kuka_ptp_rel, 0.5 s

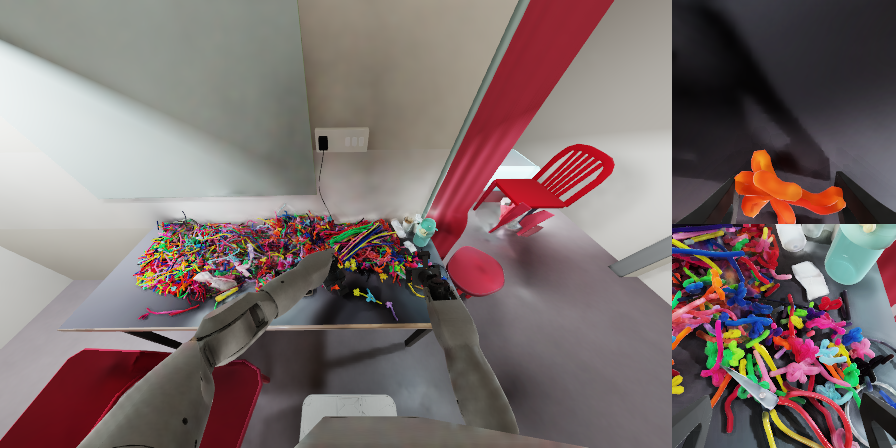R joints 7 -9 -1 97 0 -40 0, 586 -297 154, 77 -9 -63, 0 -99 14, 89. L joints 40 20 -68 -56 -41 -25 67, 565 74 17, -15 -10 -98, -53 85 -1, 55. Torso joints -135. Base. Camera 157 61 899, 69 1 -73, 0 -100 -1

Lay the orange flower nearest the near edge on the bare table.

R: GRIP(89.2)
L: PTP_REL {A1 -0.86, A2 7.07, A3 1.86, A4 -16.42, A5 3.57, A6 5.59, A7 7.22}
L: GRIP(51.2)
